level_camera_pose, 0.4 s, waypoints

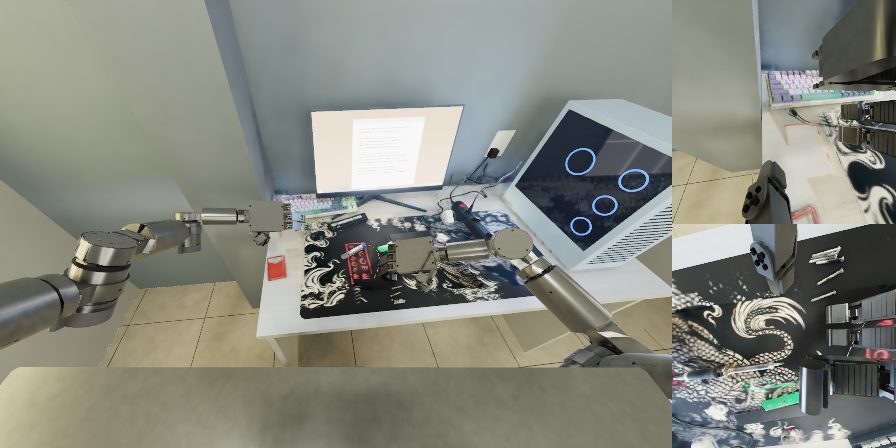R 232 647 381, 29 96 1, 73 -21 -65, 59, tips -61 -58 142, -74 -124 141, -51 -145 140, -5 -90 65. L -197 611 555, -22 90 38, 82 -4 57, 89, tips -60 64 141, -78 163 130, -56 190 129, -11 105 33. Base. Camera 686, 1 72 69, 100 -1 0
R558662345529596501573479435059t500500500i500500500m500500500r500500500 L451653389478590538582496557089t500500500i500500500m500500500r500500500 B500500500

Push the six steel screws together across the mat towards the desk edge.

R559662346530595503576478439061t501500500 L451653389478590538582496557091t500501500
